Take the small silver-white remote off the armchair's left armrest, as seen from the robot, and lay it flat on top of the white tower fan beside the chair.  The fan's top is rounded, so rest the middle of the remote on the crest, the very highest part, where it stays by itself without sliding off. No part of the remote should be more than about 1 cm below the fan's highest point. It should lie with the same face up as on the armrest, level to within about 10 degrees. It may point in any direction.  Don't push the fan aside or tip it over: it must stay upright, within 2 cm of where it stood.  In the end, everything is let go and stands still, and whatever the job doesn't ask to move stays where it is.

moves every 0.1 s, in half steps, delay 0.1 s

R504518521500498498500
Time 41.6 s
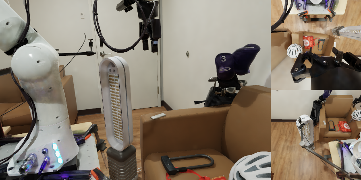C516 R516516418503600503471498596088e401438379

R508536540501498496500
R510554561501496494500
R512564576503496495500
R513566580503498495500
R509546559
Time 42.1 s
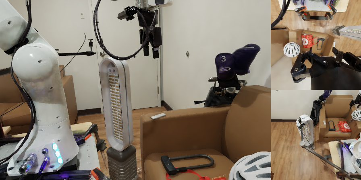C516 R518523426505600503468499595088e404437380

R511546557503500495500
R512548564503500495500
R512556574504500493500
R509544559
R509548559503500496500
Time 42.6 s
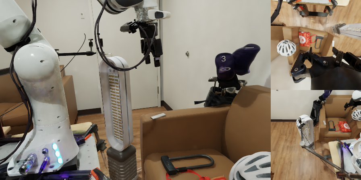C516 R520533437509600503466500594088e411435384

R512550564505500495500
R514558572505498495500
R509546559
R508548561503500496500
R511550565503500495500
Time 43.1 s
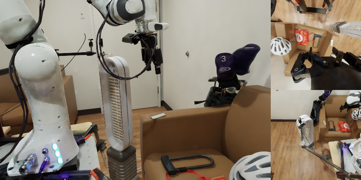C516 R521542448512599505463500593088e419433388

R514556574504498493500
R511544557
R515548558501498494500
R519548561501498494500
R522554572502498492500
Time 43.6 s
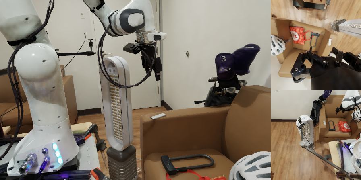C516 R522553459516599507462499592088e429433394

R519542559
R520546563501498496500
R523548568501498494500
R526556576502498492500
R522544562
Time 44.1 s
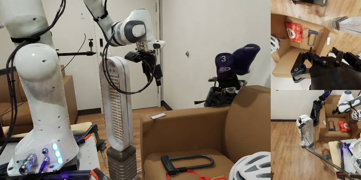C516 R524561468519598508460500592088e438434399

R520550563501498496500
R524554566501498494500
R524562576502496492500
R518550563
R520556561
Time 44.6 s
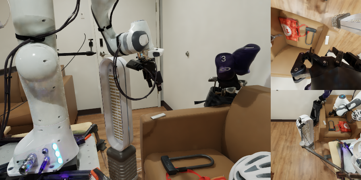C516 R526571479522597509457502590088e450437406

R525560560503498495500
R528568567504498493500
R524556554503498495500
R522562553503498495500
R526566554501498494500
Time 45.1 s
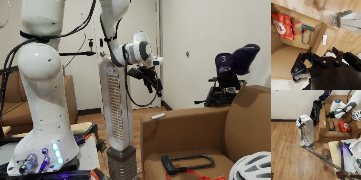C516 R527582488524597511455501589088e461444413

R527574558502498492500
R523558549501500494500
R521560547
R522556543
R523552539
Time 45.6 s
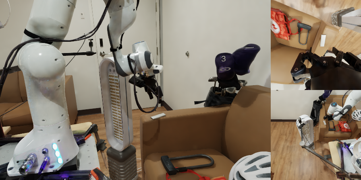C516 R528595495525596511454502589088e469452423

R522548535
R520538531
R519532526
R518524522
R517522520
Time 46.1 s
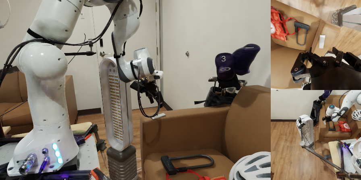C516 R529602499525596511455502589088e472458428

R517518520
R515518517
R515518517
R513516517
R513512515
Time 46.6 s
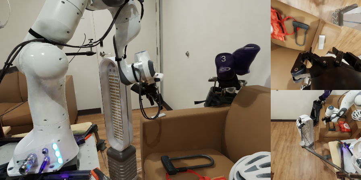C516 R530605500526596511455502589088e473460431

R514506513
R514502511
R513498509
R513498509
R511498508
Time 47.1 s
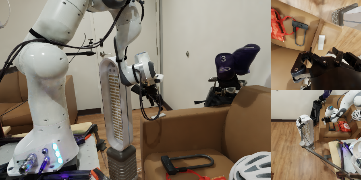C516 R530607501526596511455502589088e474462432

R509500508
R505500505
R504502503
hold
hold
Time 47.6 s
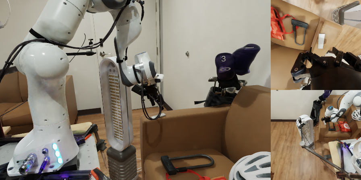C516 R531607502527596511455502589088e473462432

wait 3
R500516500
R500532500
R500532500
R502538502
R503534505502500500500
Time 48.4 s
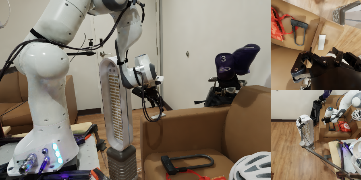C516 R531611502527596511455502589088e474465434

R503532505
R503524505
R504520503
R504518503
R504518503
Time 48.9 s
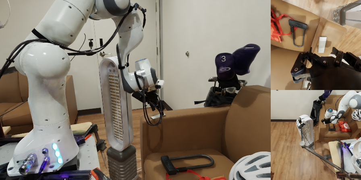C516 R531615502527596512455502589088e475468437

R502516502
R502514502
R502514502
R502510502500500500460
R502506502500500500460
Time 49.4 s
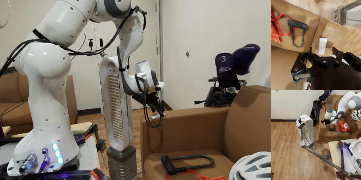C516 R531618502527596512455502589085e476470438

R502502502500500500460
R502500502500500500460
R502500500500500500460
R500500500500500500460
R500500500500500500460
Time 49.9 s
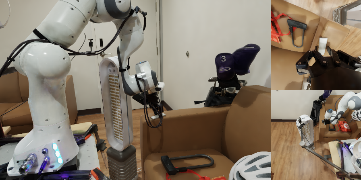C516 R532618502527596512455502589042e476470438

R500500500500500500463
R500500500500500500470
R500500500500500500470
R500500500500500500470
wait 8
R500472500
R500444500
R498400502500488500490
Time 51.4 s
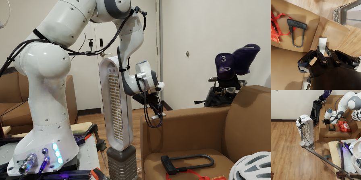C516 R532618503527595512455501589031e476469437

R492362498498478502490
R481344492496464501490
R470338486493456503490
R456346487491450502490
R445354491491448504490
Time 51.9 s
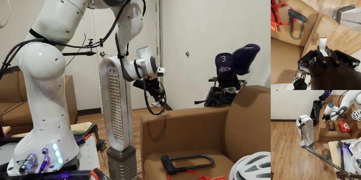C516 R533593509525595520438500578031e474457425

R433364499491446504490
R427372506491444504490
R422380511489444502490
R422384515489444502490
R421388519489442502490
